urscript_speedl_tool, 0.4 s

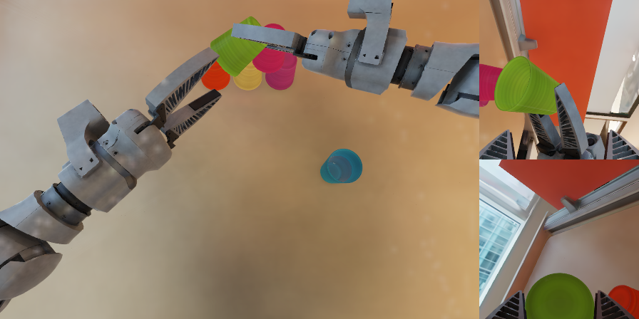R 33 399 315, -84 33 43, 50 78 39, 63. L -31 365 210, 68 7 73, -1 -99 10, 85. Camera 626, 4 97 23, 100 -4 0

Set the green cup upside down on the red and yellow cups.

speedl(in_tool([0.023, 0.014, 0.070, -0.25, -0.47, -1.03]), a=5) # right
rq_move(134) # right
speedl(in_tool([0.000, 0.003, 0.001, 0.00, 0.00, 0.00]), a=5) # left
rq_move(74) # left
